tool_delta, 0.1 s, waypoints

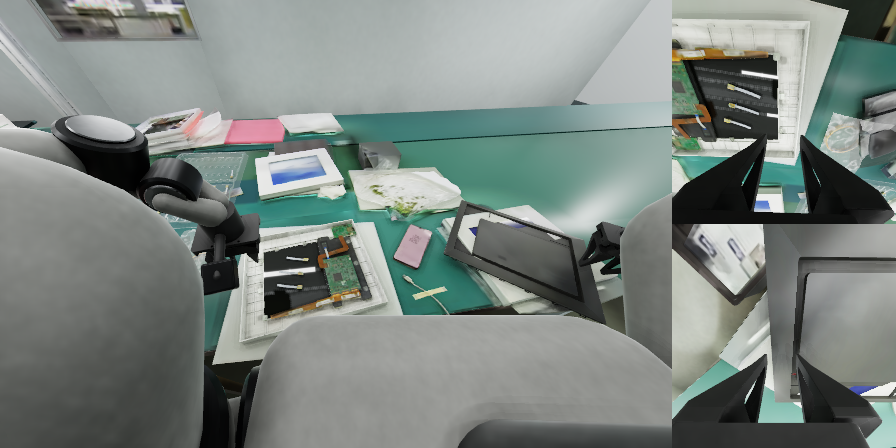R 584 384 240, 0 100 2, -84 -1 54, 35. L -183 339 225, 0 100 3, -97 1 -25, 40. Base. Camera 447, 0 72 69, 100 0 0

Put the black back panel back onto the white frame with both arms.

R501498505500500500500 L499501500500500500501 B500500500
